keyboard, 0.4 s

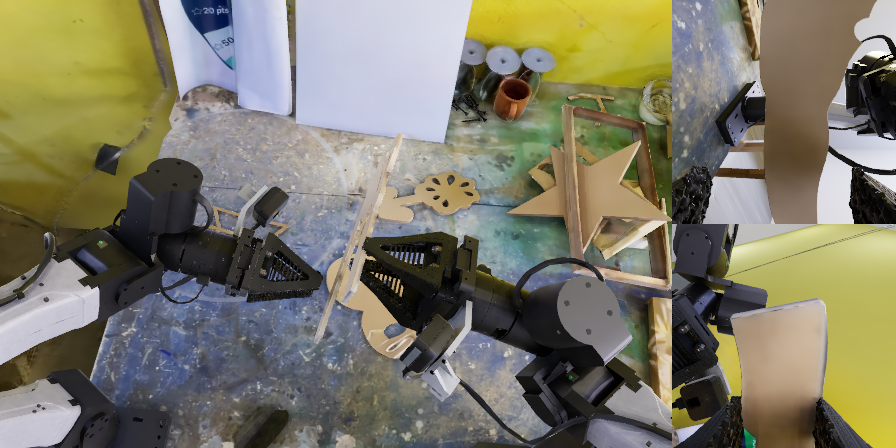R 32 486 224, -93 -22 29, 28 -94 17, 36. L -35 603 245, 95 25 -20, 20 -95 -24, 70. Camera 834, 0 88 48, 100 0 0

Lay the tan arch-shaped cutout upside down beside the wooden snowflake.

R> x36 L> d9 f2 s2 k1 e1 x1
